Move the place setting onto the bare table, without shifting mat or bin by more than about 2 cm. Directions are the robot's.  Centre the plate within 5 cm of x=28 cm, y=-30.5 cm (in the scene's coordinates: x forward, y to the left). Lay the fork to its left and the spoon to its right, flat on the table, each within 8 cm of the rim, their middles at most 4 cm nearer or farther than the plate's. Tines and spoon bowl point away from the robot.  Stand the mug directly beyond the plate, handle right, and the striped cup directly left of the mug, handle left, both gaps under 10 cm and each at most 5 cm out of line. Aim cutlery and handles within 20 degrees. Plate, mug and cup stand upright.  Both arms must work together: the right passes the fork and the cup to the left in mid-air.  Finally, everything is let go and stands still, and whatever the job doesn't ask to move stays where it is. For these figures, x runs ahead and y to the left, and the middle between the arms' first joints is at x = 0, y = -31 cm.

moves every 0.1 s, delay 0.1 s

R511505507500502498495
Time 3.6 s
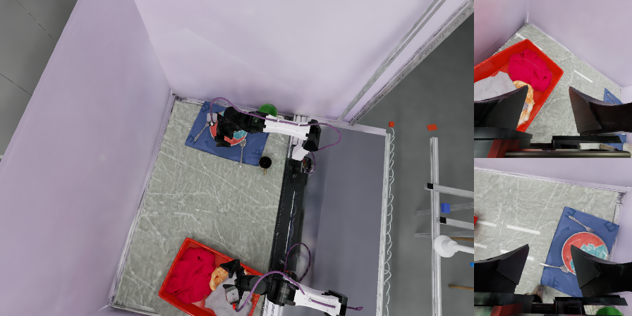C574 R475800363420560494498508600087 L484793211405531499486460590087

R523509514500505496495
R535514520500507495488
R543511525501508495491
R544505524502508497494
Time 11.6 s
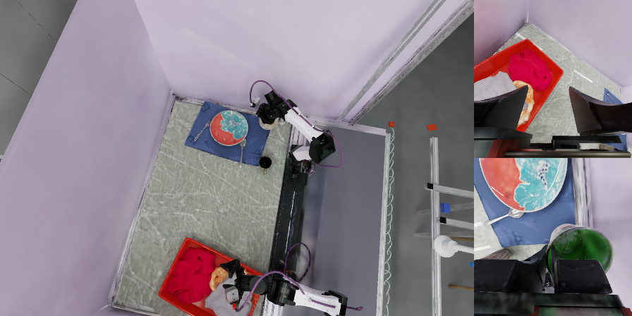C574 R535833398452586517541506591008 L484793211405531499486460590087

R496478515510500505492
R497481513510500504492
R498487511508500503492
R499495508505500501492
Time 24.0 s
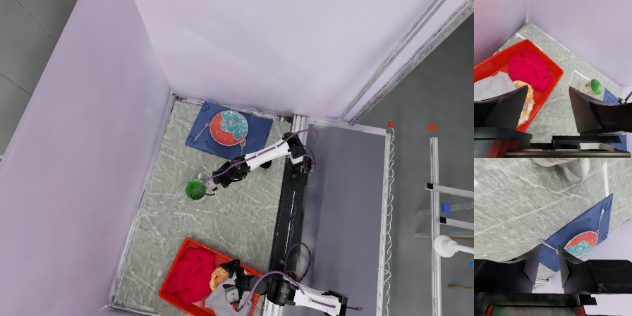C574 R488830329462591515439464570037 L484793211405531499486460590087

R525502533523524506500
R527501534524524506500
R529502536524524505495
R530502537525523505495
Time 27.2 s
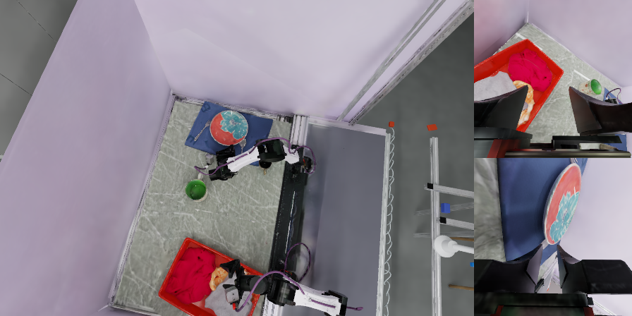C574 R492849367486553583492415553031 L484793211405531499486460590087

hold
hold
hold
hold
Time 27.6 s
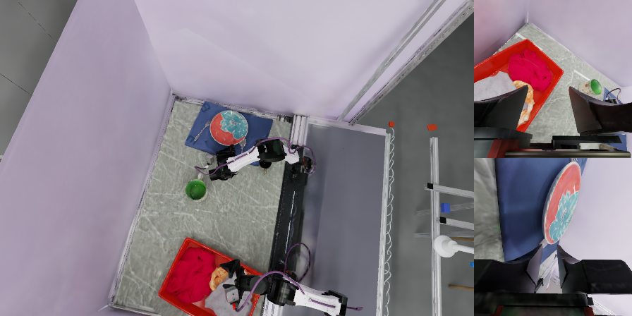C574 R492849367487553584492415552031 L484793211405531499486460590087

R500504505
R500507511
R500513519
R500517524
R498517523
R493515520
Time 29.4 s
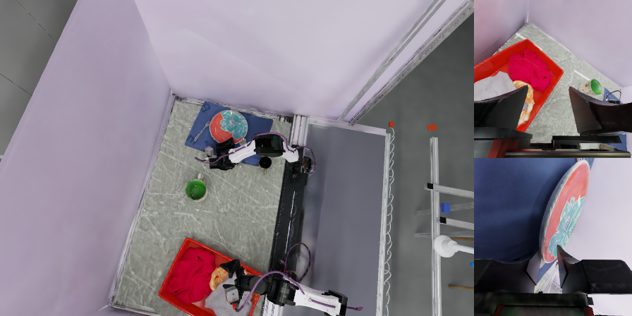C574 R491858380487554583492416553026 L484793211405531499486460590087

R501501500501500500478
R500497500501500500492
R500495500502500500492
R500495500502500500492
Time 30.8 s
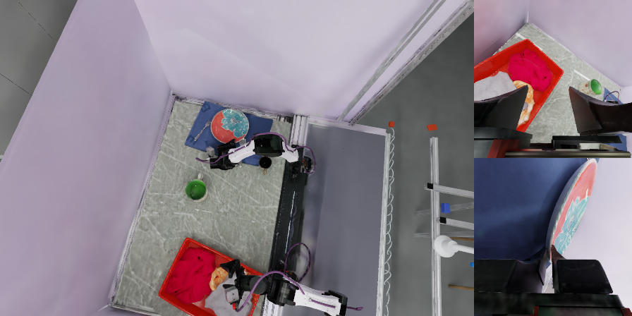C574 R493859380490555583488417554008 L484793211405531499486460590087

R493455499501500507492
R493465499501500507492
R495476499501500505492
R496482499501500504492
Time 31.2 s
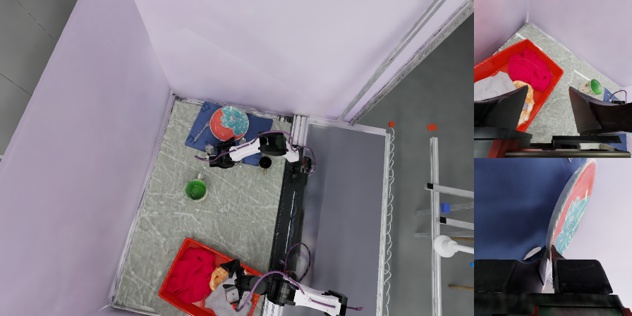C574 R493850380489555583489416554008 L484793211405531499486460590087

R495483499501500505492
R493483499501500506492
R493483499501500506492
R494485499501500506492
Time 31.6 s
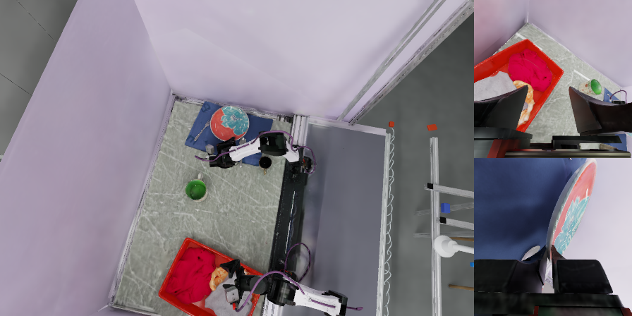C574 R493849380490555583488416554008 L484793211405531499486460590087

R496489499501500504492
R498496500
hold
R500502501
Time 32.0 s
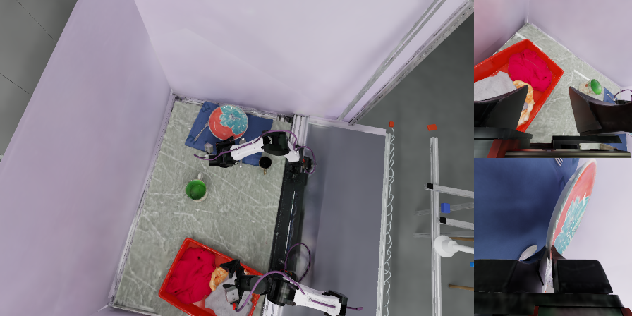C574 R492845380487555583493416554008 L484793211405531499486460590087

R500502501
R501502501
R501502501
R501502501
R500502501
R500502501
R500502501
R500503500
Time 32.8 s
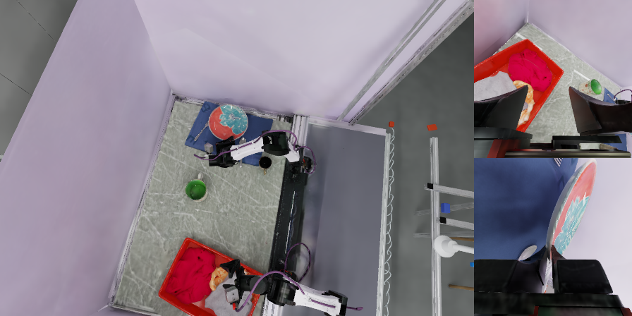C574 R492845380487554583493416554008 L484793211405531499486460590087

R500503500
R500503500
R500503500
R500502500
hold
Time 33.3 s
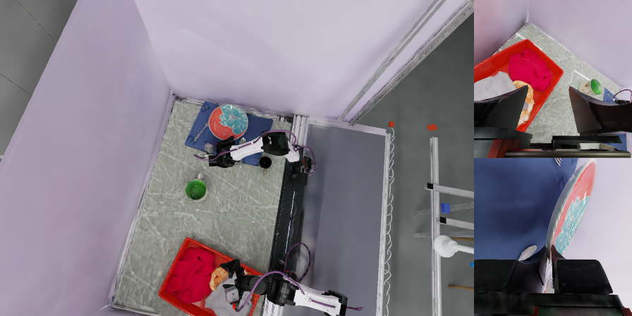C574 R492845380487554583492416553008 L484793211405531499486460590087

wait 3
R504501487500496500492
R507502475500492500492
R512504462500487500492
R517504456499485500492
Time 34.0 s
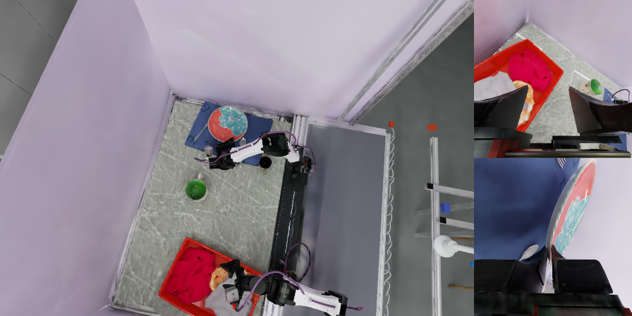C574 R492847376484553583488415552008 L484793211405531499486460590087

R518499456498486502492
R512493471497491505492
R512494471497492505492
R515497470497491504492
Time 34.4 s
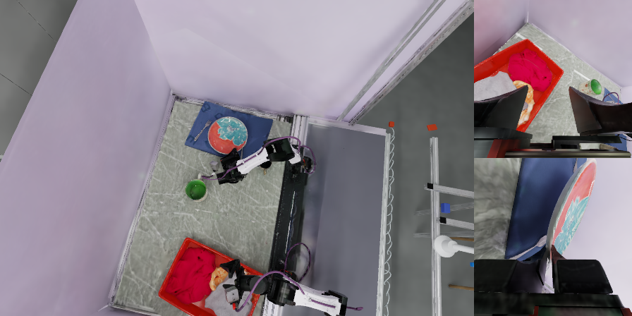C574 R495848363473553580478415549008 L484793211405531499486460590087

R519500463498488502492
R517499470498490501492
R516498469498490502492
R517498471498491502492
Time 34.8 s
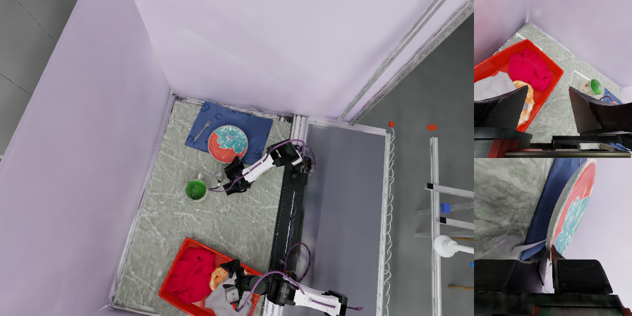C574 R498849350461553575474415546008 L484793211405531499486460590087

R521499467498489501492
R519499474499491500492
R519498473499491500492
R520498474499491499492
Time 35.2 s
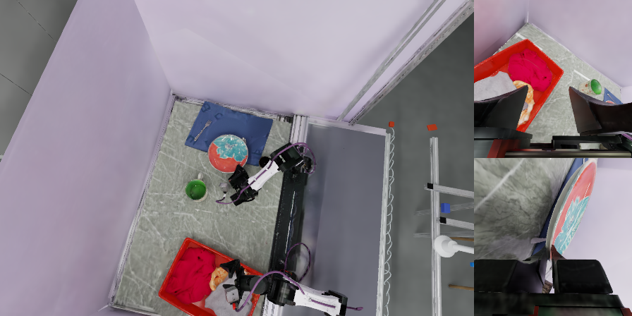C574 R500850338451553569470415544008 L484793211405531499486460590087

R523499469499489499492
R520498477500491498492
R520499475500490498492
R520500476501491497492
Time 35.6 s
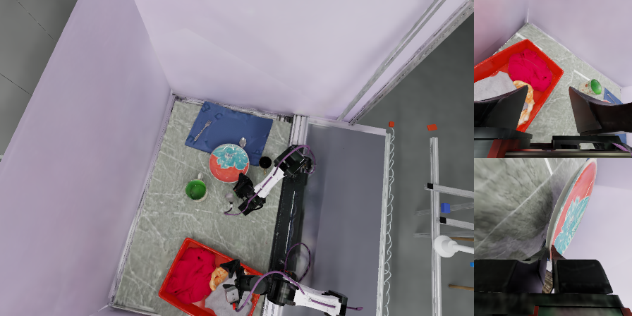C574 R504850328443553563466415541008 L484793211405531499486460590087

R521501471501489497492
R518501477501491497492
R516502473501490497492
R515503472501491497492
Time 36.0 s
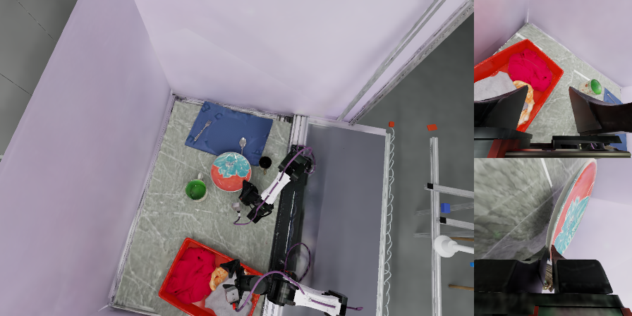C574 R509850317435553554461415536008 L484793211405531499486460590087

R517504466502489497492
R515505474502491497492
R515505473502490497492
R514504474502490497492
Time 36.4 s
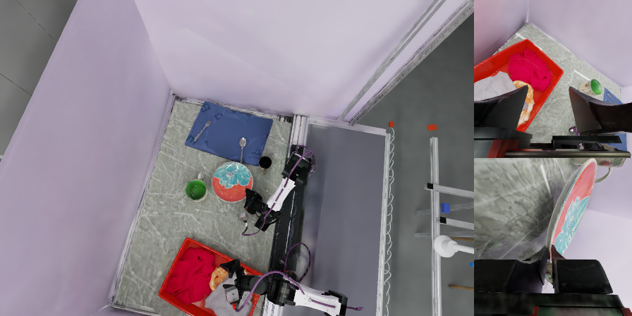C574 R512850306428553545458415532008 L484793211405531499486460590087

R515505467502488497492
R513505474503490497492
R513509472503489497492
R511514472503490497492
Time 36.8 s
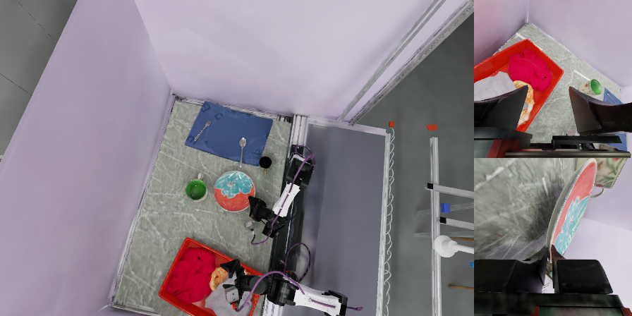C574 R516851297424553538455415528008 L484793211405531499486460590087

R508513479503492497492
R506516483503493497492
R505516488502495498492
R502512495502497498492
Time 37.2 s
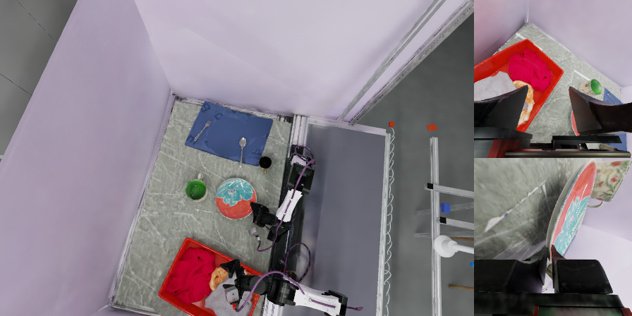C574 R518855289421553531452415522008 L484793211405531499486460590087

R501509498502498498492
R501504500
R501502501
R502502502
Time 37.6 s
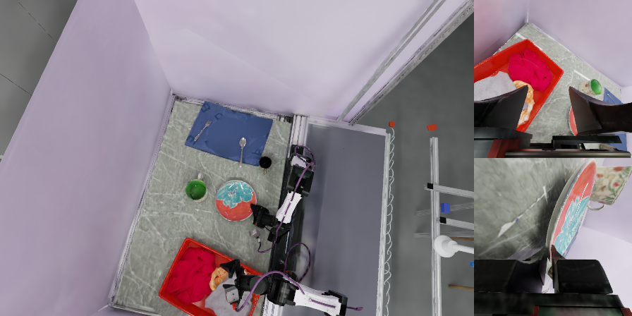C574 R518857287421553531452415522008 L484793211405531499486460590087

R502502502502499498492
R502502502
R502502502
R502506502
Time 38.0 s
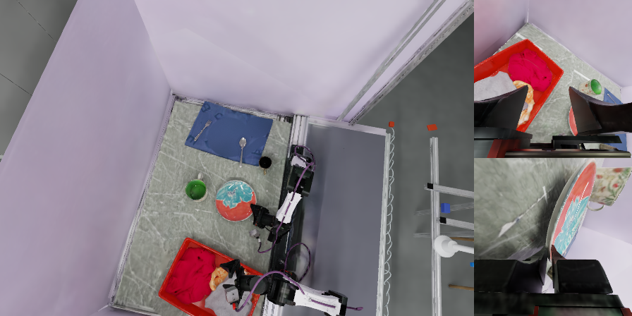C574 R518857287421553530451415521008 L484793211405531499486460590087

R501510502
R501512502
R502514503
R502512503
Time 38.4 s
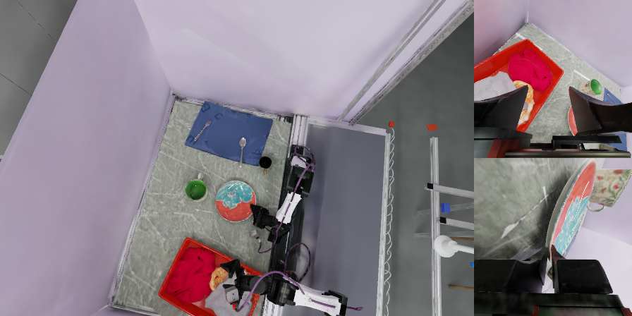C574 R518858287421553530451415520008 L484793211405531499486460590087

R502509504
R502507504501500498519
R503506505501500498519
R503507505501500498517
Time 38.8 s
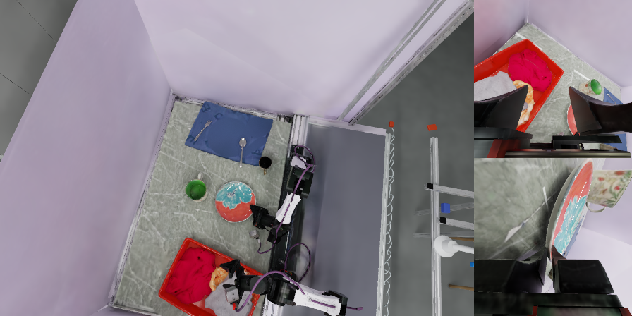C574 R518859286420552530452414520017 L484793211405531499486460590087

R505511504499501496500
R506512504499501495500
R505511503498501495500
R505511501498501495500
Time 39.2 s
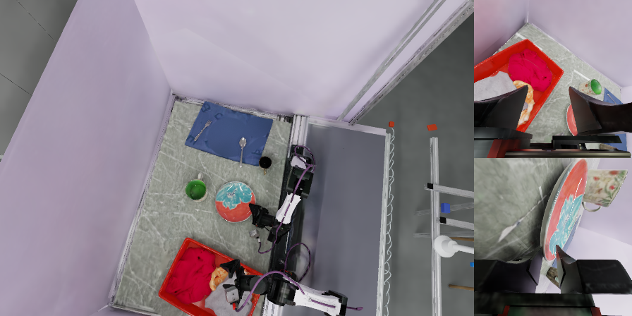C574 R517858287419549531454413517027 L484793211405531499486460590087

R510508498497501495509
R515504494497501495510
R521500492497501496510
R524499489497501495500
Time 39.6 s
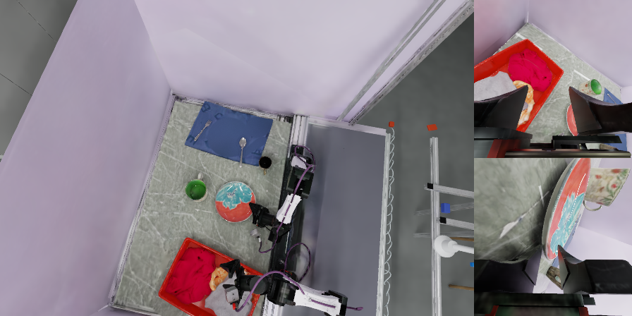C574 R519858288419550531453413516035 L484793211405531499486460590087

R523498489496502496500
R519498491497502497500
R515499495498503497500
R513499497499503497500
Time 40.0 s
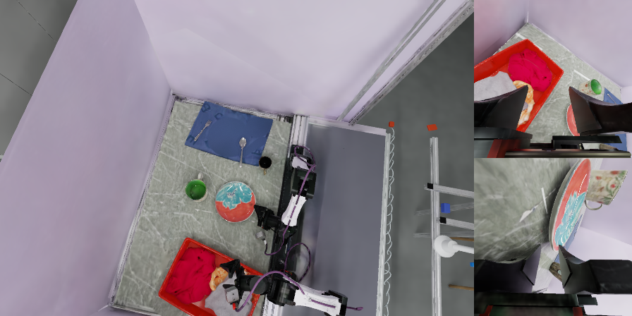C574 R525857285419551529452414518038 L484793211405531499486460590087

R512499496499503497500
R512499496499502497500
R512499495500502497500
R511499496500502497500
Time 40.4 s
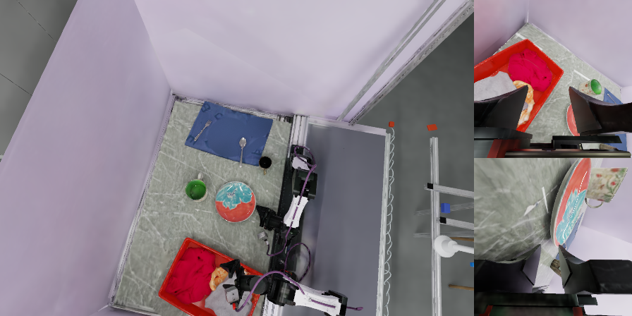C574 R528856284420552529452415519038 L484793211405531499486460590087

R508500497500502498500
R505501498
R504501499
R503502498
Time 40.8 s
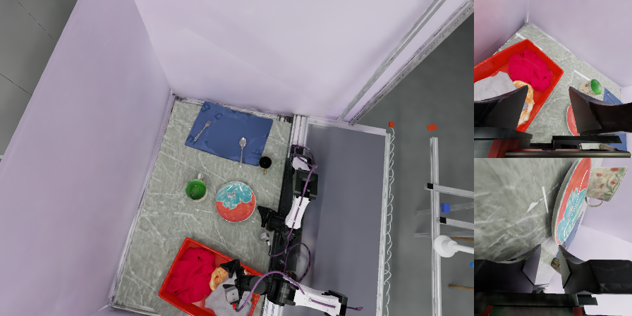C574 R529856284420552530452415519038 L484793211405531499486460590087

R503501498
R503501498
R502501499
hold
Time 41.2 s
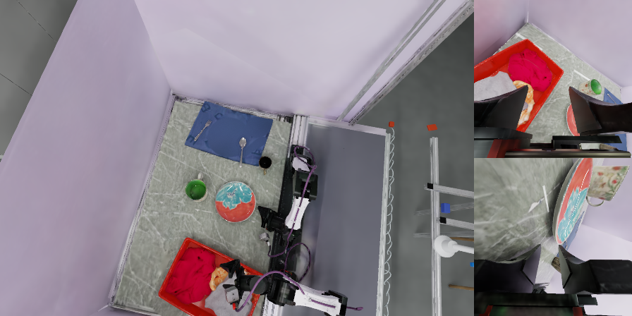C574 R530856283421553531451415519038 L484793211405531499486460590087

hold
hold
hold
hold
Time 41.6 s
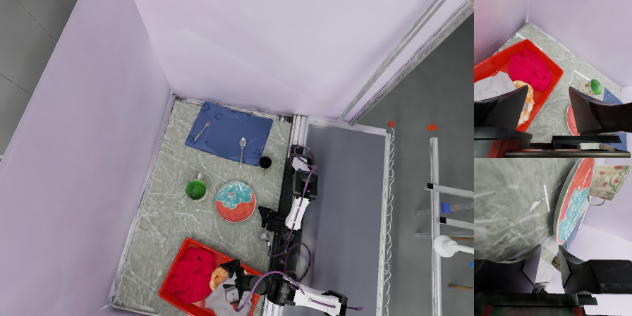C574 R530856283421553531450415519038 L484793211405531499486460590087

R500488500
R499476500
R498462503499501501500
R497451505497502501500
R489447516494507504500
R482447526491512507500
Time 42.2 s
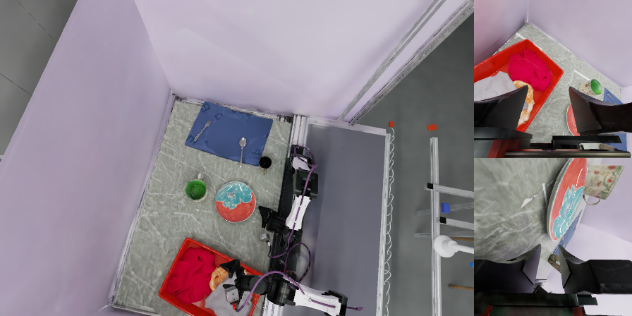C574 R530850283422553532450415519038 L484793211405531499486460590087

R475456536490516509508
R470463542490519511508
R474471535491516511506
R475472536491516513500
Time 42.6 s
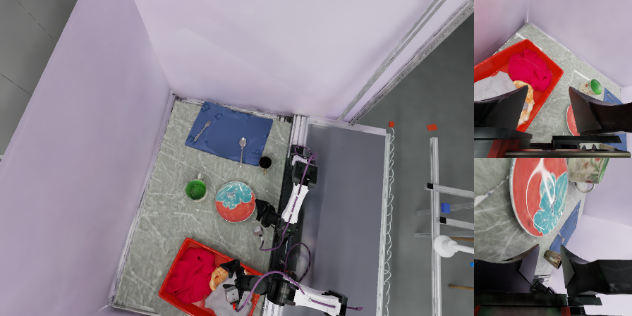C574 R524840291424553539458416534045 L484793211405531499486460590087

R475473538492516513500
R478476535493514512500
R475478540493516513507
R474482542492517514507
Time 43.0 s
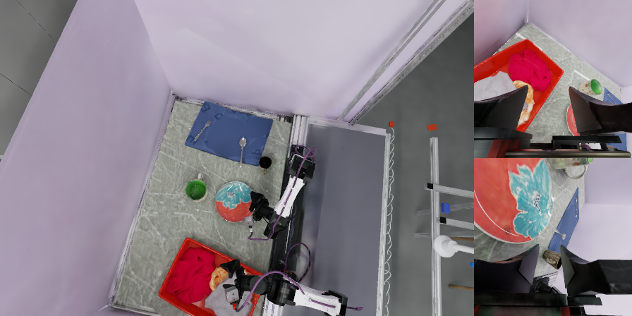C574 R518835299427551546471416546046 L484793211405531499486460590087

R478485535494514513506
R475489537492515514505
R474493536491516516505
R478494531492513514500
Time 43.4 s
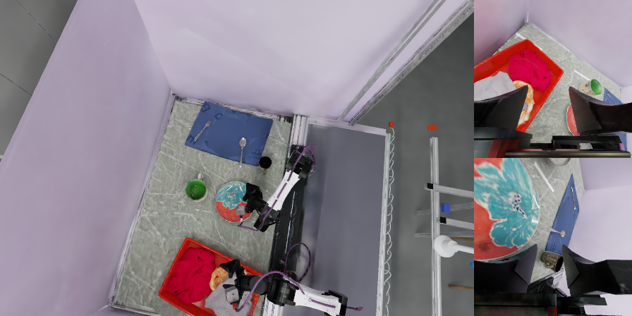C574 R512834308432549555484417554055 L484793211405531499486460590087

R474495534491515516500
R472495535490516516500
R477495529491513515500
R474495534490515516507
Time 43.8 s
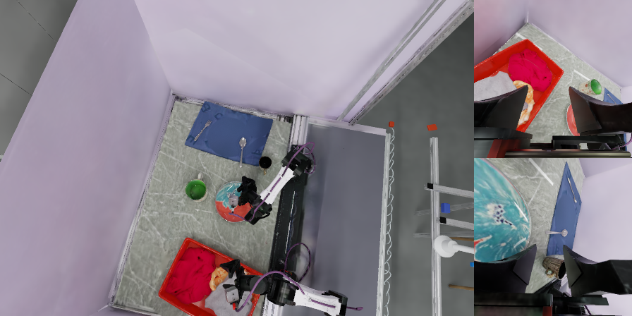C574 R505836318437548561500421561056 L484793211405531499486460590087

R473495534490516517507
R477494529492513516506
R474495533492516516505
R474496535491517517500
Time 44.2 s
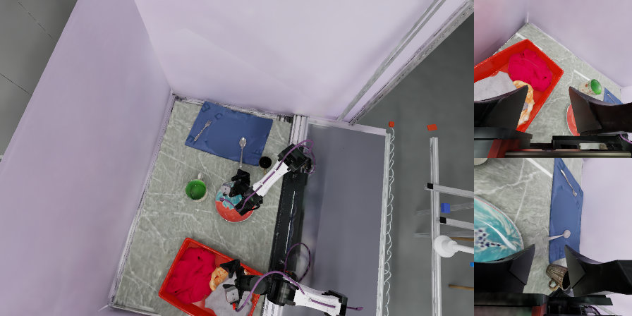C574 R499837326443548567516427566063 L484793211405531499486460590087

R478495529493514515500
R475497534492516515500
R473498533492516516500
R476498527493514514500
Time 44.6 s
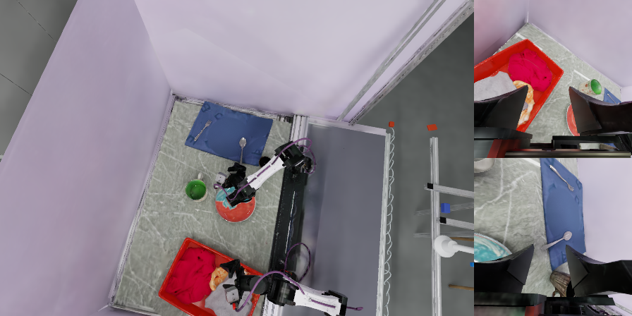C574 R494838335449548572532434567067 L484793211405531499486460590087

R472500531492516515508
R469502531491517515508
R473503525492514513506
R472504530491516513500
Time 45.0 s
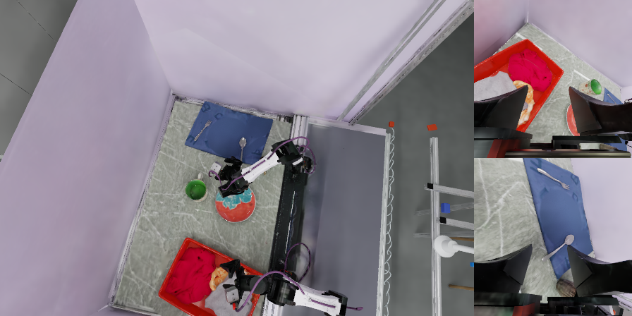C574 R487839344456548576549442565074 L484793211405531499486460590087

R472505530490516514500
R474503524491514512500
R473504529490516513507
R472505531490517513507
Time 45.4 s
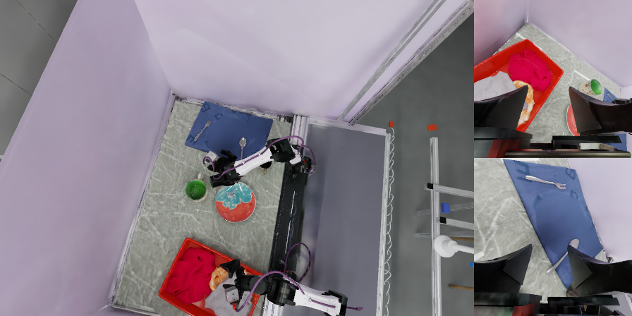C574 R481840352463550578562450561074 L484793211405531499486460590087

R476504525491514512506
R476506531491515512505
R476506533490516512500
R478504526492514511500
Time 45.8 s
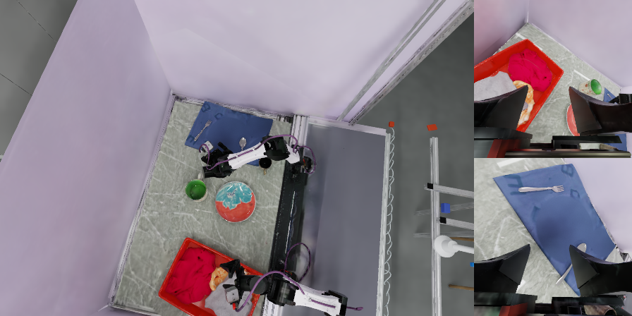C574 R474842361470553579576462553083 L484793211405531499486460590087

R476505531491516511500
R478506533491517510500
R481505527492514509500
R480506532491516510500
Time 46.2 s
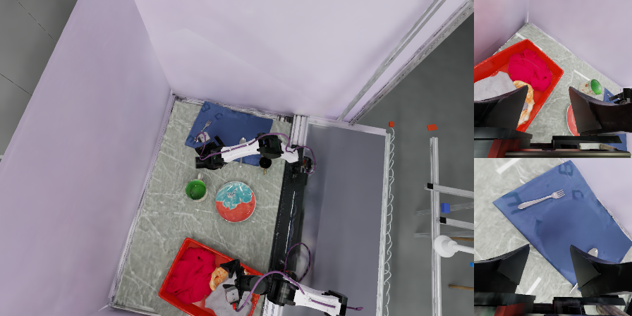C574 R466844369477557579586475544085 L484793211405531499486460590087

R482507534490517509500
R482504527492514509500
R484506529492514508500
R489506526493513506500
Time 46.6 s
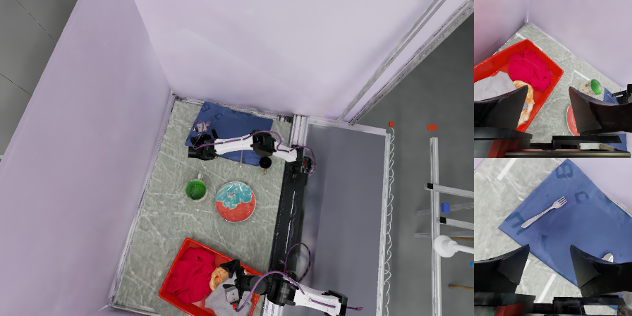C574 R460845378483562577594486532085 L484793211405531499486460590087

R486504524493512507500
R488504523494511506500
R493505520495510504500
R495503517495508504500
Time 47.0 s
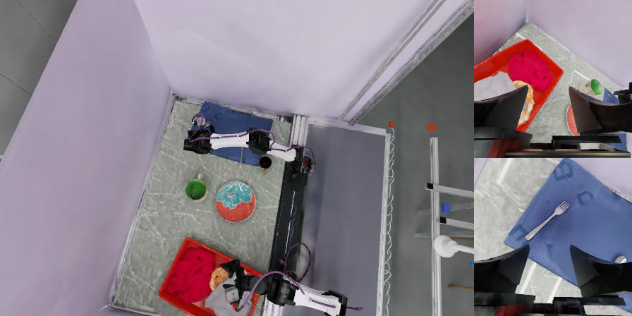C574 R455847383488566574597494522085 L484793211405531499486460590087

R496503515496507503500
R498502514497506503500
R496501515497506503500
R496502515498506503500
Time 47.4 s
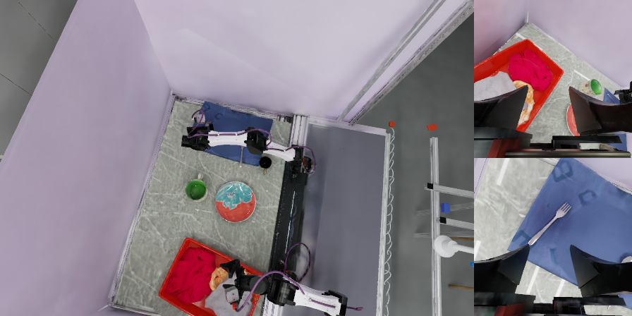C574 R453848386490568573599497516085 L484793211405531499486460590087

R496502515498506503500
R499502513498504501500
R501501511499503501500
R501499509
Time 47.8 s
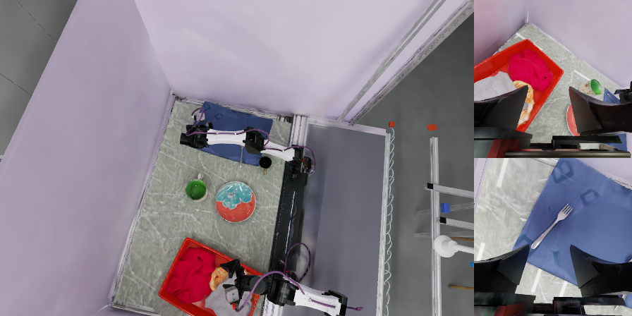C574 R452849388492569572599499512085 L484793211405531499486460590087

R501499508
R501499508
R501499508
R500499508
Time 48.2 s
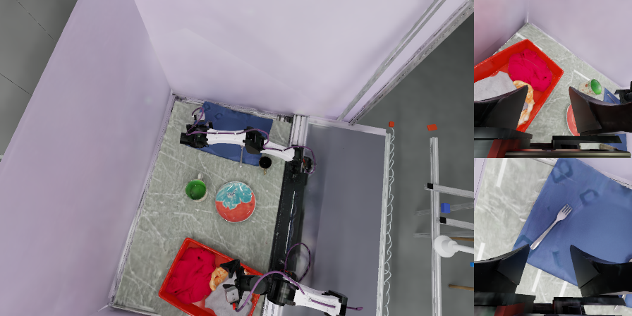C574 R452849388492570571599499512085 L484793211405531499486460590087

R500499506
R499499503
R498499500
R498499498
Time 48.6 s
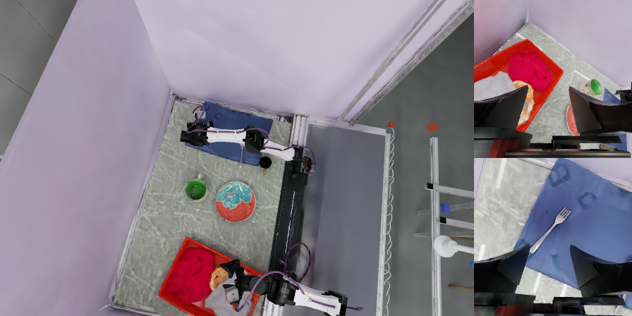C574 R452849390493569572599500510085 L484793211405531499486460590087

R499499498
hold
hold
hold
